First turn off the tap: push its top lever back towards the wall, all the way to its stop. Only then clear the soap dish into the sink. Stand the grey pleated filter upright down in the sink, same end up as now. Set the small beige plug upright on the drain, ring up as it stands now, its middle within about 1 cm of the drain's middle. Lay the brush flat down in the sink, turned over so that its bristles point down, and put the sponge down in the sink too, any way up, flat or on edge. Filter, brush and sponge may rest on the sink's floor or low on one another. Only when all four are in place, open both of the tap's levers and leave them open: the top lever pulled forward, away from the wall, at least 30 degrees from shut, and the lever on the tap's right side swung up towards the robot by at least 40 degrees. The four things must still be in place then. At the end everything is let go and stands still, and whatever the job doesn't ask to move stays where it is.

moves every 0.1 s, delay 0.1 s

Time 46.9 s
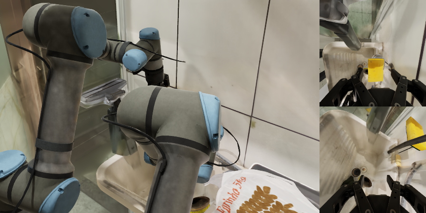C530 R525718521478580556545457579072 L497683568509599512562485577084

R516454515508514514500
R526455518508514514500
R531456519508514514500
R536458520508514515500
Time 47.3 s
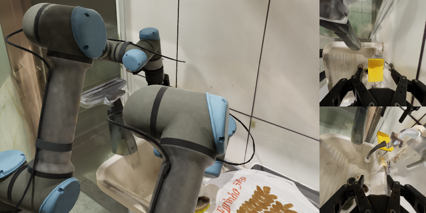C530 R530704526475571566563460566072 L497683568509599512562485577084

R536461519508515515500
R537461520508515515500
R537461520508515515500
R524476512505509509500
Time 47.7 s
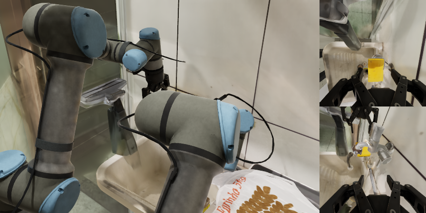C530 R545686534477557579583469546072 L497683568509599512562485577084

R510490505502504504500
hold
hold
hold
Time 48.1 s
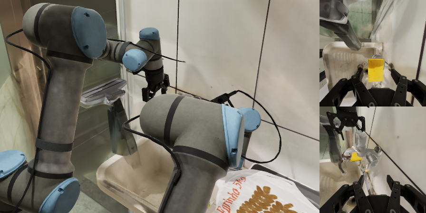C530 R549682537478553582587473540072 L497683568509599512562485577084

L502520503
L505555507
L506570506
L503545502
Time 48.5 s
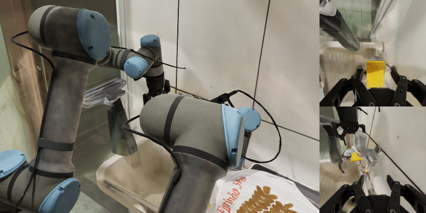C530 R549682537478553582587473541072 L499694570509599512562485577084

L501514500
hold
hold
hold
L500500500500501500471
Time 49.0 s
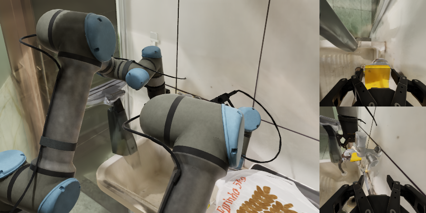C530 R549682537478553582587473541072 L499702570509599512562485577084

L500499500500501500471
L500499500500500500472
L500499500499500500485
L494482497501496500486
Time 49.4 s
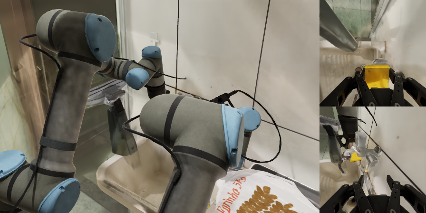C530 R549682537478553582587473541072 L499702570509599512563486576069

L488466494503493500486
L476456488506486499490
L470460484507483498490
L465461481508480498490
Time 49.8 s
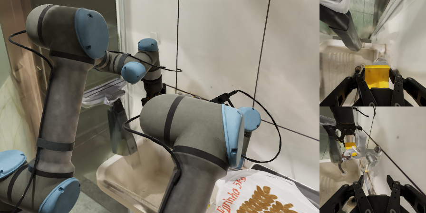C530 R549682537478553582587473541072 L495692568508599515556483581069

L465461481508479498490
L478475489505487499490
L490489496502494500490
hold
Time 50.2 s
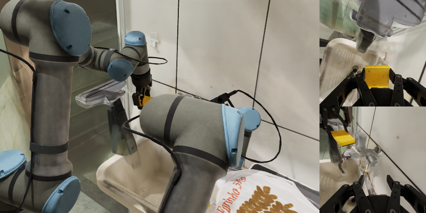C530 R549682537478553582587473541072 L483679561505596526535474590069

hold
hold
hold
L499513491499498500490
L496544467497493502490
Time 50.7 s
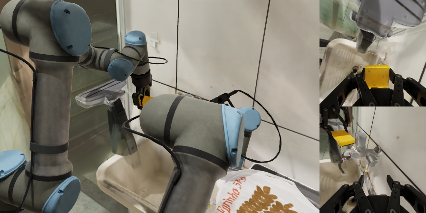C530 R549682537478553582587473541072 L483679561505597526535474590069

L488581432494486505490
L477601404493481508490
L466597392493480509490
L462577401495482509490
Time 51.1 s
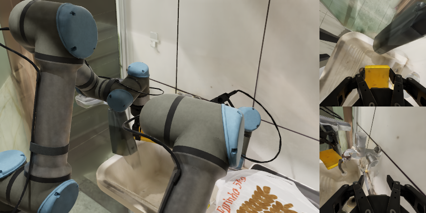C530 R549682537478553582587473541072 L478708536494598519519482597069

L471547431497488507490
L485520468499495503490
L496504492
hold
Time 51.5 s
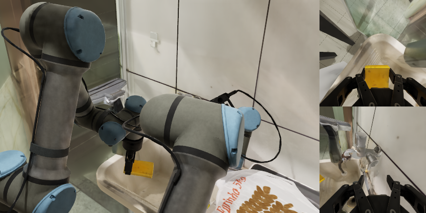C530 R549682537478553582587473541072 L469724513485598514507487599069

hold
hold
L502504503500498500490
L509514512501494499490
L518530524501489497490
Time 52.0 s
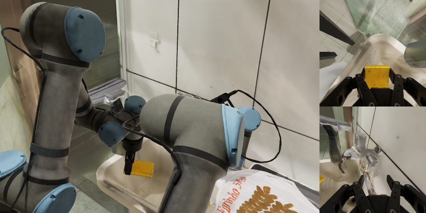C530 R549682537478553582587473541072 L469724513485598514507487599069

L526546533501484495490
L530562537501480494490
L531575538501477494490
L528586534501475494490
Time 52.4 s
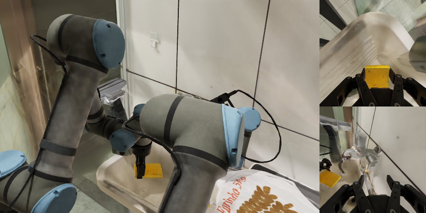C530 R549682537478553582587473541072 L479742526488598513484485598069

L525590527501476494490
L519589519500477494490
L514580512500481495490
L508565506500484496490
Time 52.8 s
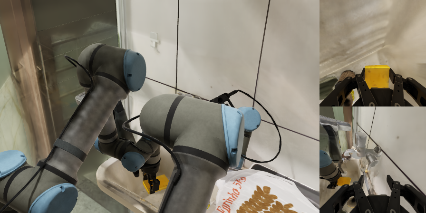C530 R549682537478553582587473541072 L488774536492599511455487588069

L504541502500490498490
L502518500500496499490
L501505500
hold
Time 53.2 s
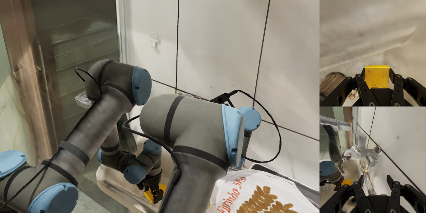C530 R549682537478553582587473541072 L489788537494599510444488582069

hold
hold
hold
L500500499500500500515
L500500499500500500515
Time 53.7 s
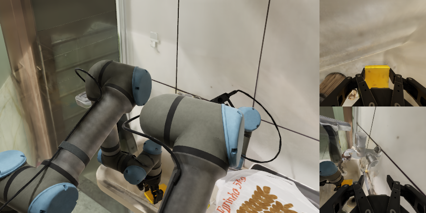C530 R549682537478553582587473541072 L489788537494599510445488582069

L500499500500500500515
L500499500500500500508
L500478497501499500500
L500457494502498500500
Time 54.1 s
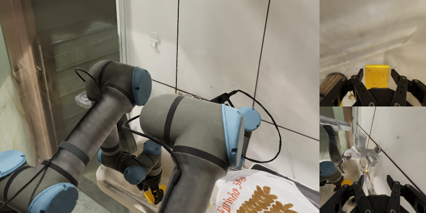C530 R549682537478553582587473541072 L489788537494599510445488582084

L499439492504495500500
L498437491505494500500
L498435490506493500500
L498435490507493501500
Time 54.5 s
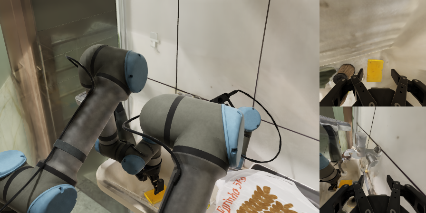C530 R549682537478553582587473541072 L489767533493599515440484578084

L498435490507493501500
L497436489507493501500
L498436497504494499500
L499436504502495498500
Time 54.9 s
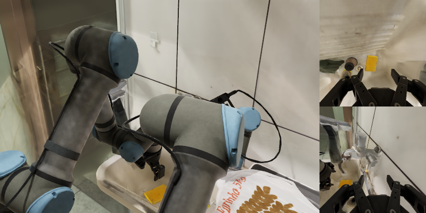C530 R549682537478553582587473541072 L488744530490597522433477571084

L501440521498496495500
L502446531495497494500
L503450542492498492500
L504451543491499492500
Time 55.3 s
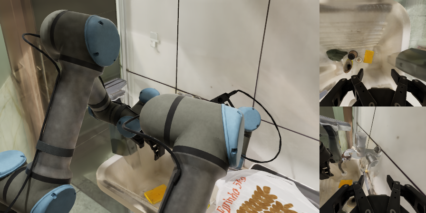C530 R549682537478553582587473541072 L488725535494598520429482568084

L504451545491499492500
L504452544492499492500
L503452544492499492500
L503452543491499492500
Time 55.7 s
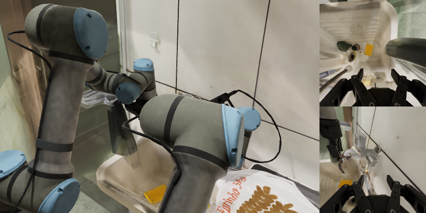C530 R549682537478553582587473541072 L490707551504600508427497569084

L507450542492499493500
L510450540494498493500
L522451529502497496500
L531452520508496499500
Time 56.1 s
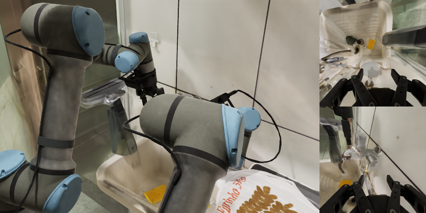C530 R549682537478553582587473541072 L493687568514599498426512567084

L542453509513496502500
L544452507515496502500
L529469502510497501500
L512486501504499500500
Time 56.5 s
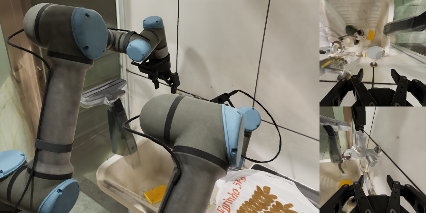C530 R549682537478553582587473541072 L507670572513598514423501564084

hold
hold
hold
hold
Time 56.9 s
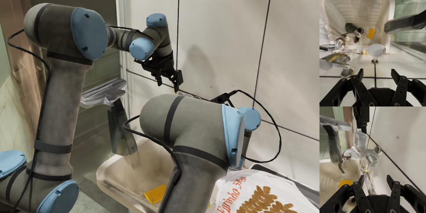C530 R549682537478553582587473541072 L509669572513598515423500564084

R501503504500500500460 L502500498
R501506508500500500460 L505500496
R501509512499500500460 L508500494
R500511512499500500460 L508500494
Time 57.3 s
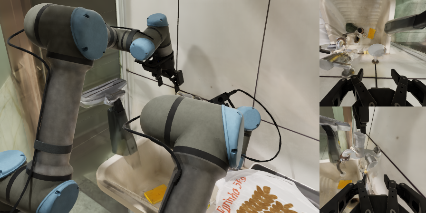C530 R549682539478553582587473540048 L510669572513598515423500564084

R501511512499500500460 L508500494
R500511511500500500468 L508501495
R499511511500500500481 L509501495
R497510512 L509501495
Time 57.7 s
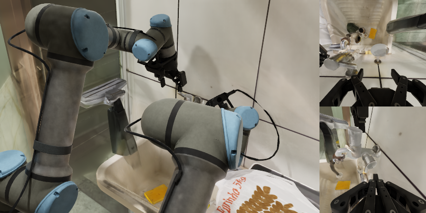C530 R549685543479553582587472541001 L512669569513598515423500564084

R495509512 L507500493
R493509511 L505500492
R492509509 L501500491
R491508509 L498500491
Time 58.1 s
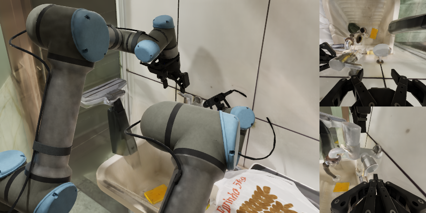C530 R547687547479553582587472541000 L515669567513598515423500564084

R491506503 L495500492
R491505497 L494499492
R492504491 L494499492
R492500490 L493499492
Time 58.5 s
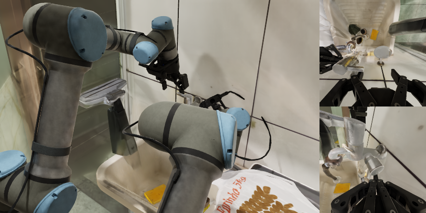C530 R544689548479553582587472541000 L513669564513598515423500564084

R492499488 L493500492
R492498488 L493499492
R492497489 L494499492
R492496489 L494499493
